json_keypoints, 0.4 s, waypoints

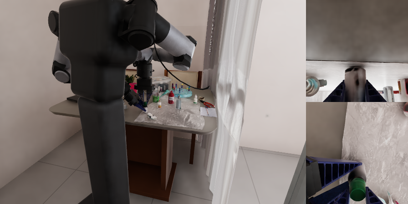R 262 -18 69, 4 3 -100, 50 -87 0, 20. L 260 -14 21, 33 -58 -75, 87 50 1, 24. Camera -519 -638 442, 76 55 -35, 59 -81 0
{"right": {"points": [257.1, -20.5, 189.0, 251.8, -0.1, 69.2, 272.0, -34.9, 69.1]}, "left": {"points": [220.4, 54.9, 110.4, 279.7, -3.2, 21.0, 241.3, -25.2, 20.8]}}

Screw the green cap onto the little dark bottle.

{"right": {"points": [257.1, -20.2, 190.1, 257.8, -8.5, 70.3, 266.4, -26.6, 70.2]}, "left": {"points": [220.4, 54.9, 110.4, 269.2, -9.2, 20.9, 251.8, -19.2, 20.8]}}
